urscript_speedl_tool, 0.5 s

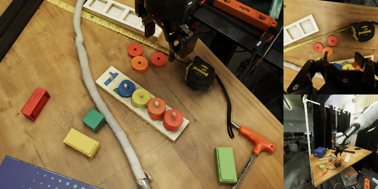R 39 453 340, 0 100 2, 63 1 -78, 66. Camera 546, 0 89 45, 100 0 0

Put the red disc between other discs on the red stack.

speedl(in_tool([0.014, -0.012, 0.050, 0.00, 0.00, -0.22]), a=5)
rq_move(47)
